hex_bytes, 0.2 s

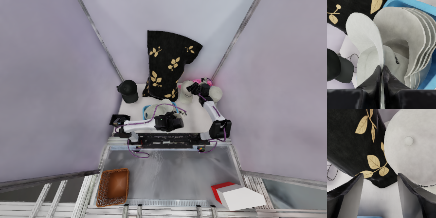R 235 685 609, -29 28 91, 80 60 7, 51. L 21 659 332, 21 47 86, 51 70 -50, 3. Camera 955, -2 87 49, 100 3 0

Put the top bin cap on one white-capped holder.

7FD7E87C68187CD89D64783176075C80A8B07A8FFF
